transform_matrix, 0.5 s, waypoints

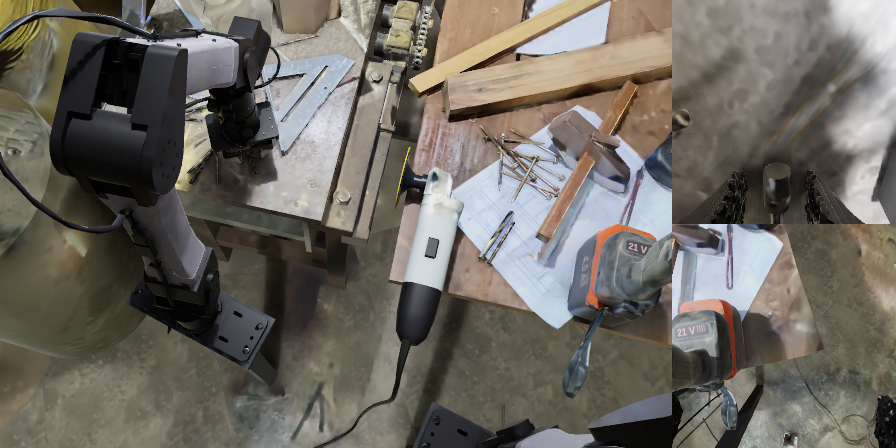R 273 -394 302, 44 2 -90, -1 -100 -2, 94. L 262 300 2, 0 1 -100, 68 -74 -1, 32. Camera -70 -31 801, 33 17 -93, 46 -89 0
right matrix: 0.897 -0.009 0.443 0.273 -0.018 -1.000 0.015 -0.394 0.442 -0.022 -0.897 0.302; gripper: 0.094
left matrix: 0.736 0.677 -0.002 0.262 0.677 -0.736 0.006 0.300 0.002 -0.005 -1.000 0.002; gripper: 0.032

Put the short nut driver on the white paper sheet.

right matrix: 0.897 -0.009 0.443 0.273 -0.018 -1.000 0.016 -0.394 0.443 -0.022 -0.896 0.302
left matrix: 0.740 0.673 -0.006 0.261 0.673 -0.740 0.004 0.297 -0.002 -0.007 -1.000 0.029; gripper: 0.000
